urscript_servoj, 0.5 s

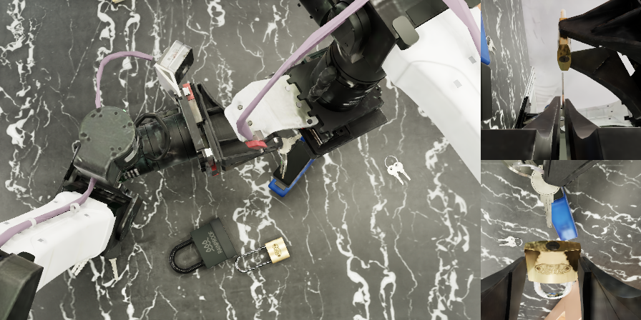R joints 27 120 119 -89 -16 -88, 352 -118 149, -12 23 -96, 91 42 -1, 47. L joints -29 119 52 66 47 -90, 333 -46 138, 25 -97 -2, 2 -1 100, 1. Camera 160 10 750, 24 -3 -97, -10 -100 1
servoj([0.4676, 2.1015, 2.0787, -1.5612, -0.2807, -1.5417]) # right
rq_move(119) # right
servoj([-0.5004, 2.0751, 0.9009, 1.1490, 0.8205, -1.5765]) # left
rq_move(251) # left

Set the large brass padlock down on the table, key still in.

rq_move(255) # right
servoj([-0.5175, 2.0917, 0.9449, 1.1159, 0.7935, -1.5765]) # left
rq_move(255) # left
